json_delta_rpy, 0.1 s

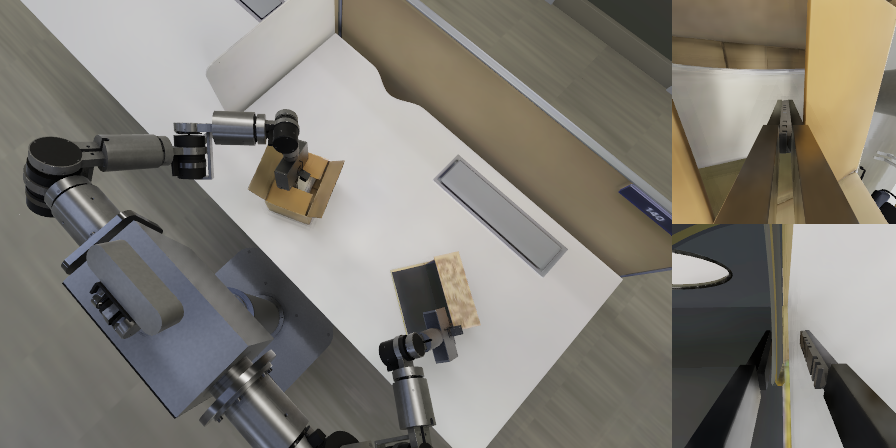R 461 -513 57, 50 -32 -81, -54 -84 0, 22. L 424 164 104, -24 -24 -94, -88 -36 32, 0. Camera 216 -236 1354, 17 17 -97, 71 -71 0

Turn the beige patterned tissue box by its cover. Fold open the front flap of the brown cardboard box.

{"right": {"position": {"x": -0.6, "y": -1.3, "z": -1.9}, "rotation": {"roll": -0.3, "pitch": -0.1, "yaw": -0.1}, "grip": 0.00}, "left": {"position": {"x": -6.8, "y": -1.6, "z": 7.7}, "rotation": {"roll": 0.7, "pitch": 1.5, "yaw": 0.0}}}
